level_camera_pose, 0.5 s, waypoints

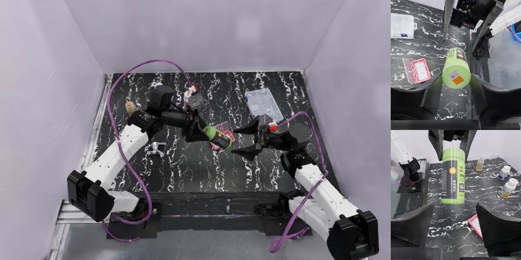R 135 707 363, -99 0 17, 17 0 99, 79. L 28 668 378, 95 30 -3, 6 -27 -96, 48. Camera 952, -1 87 50, 100 2 0
R534677341401500517517500599079 L507667345595530497506473404048

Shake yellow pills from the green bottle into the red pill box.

R525676341402502518519501598080 L507667345595530497506473404004
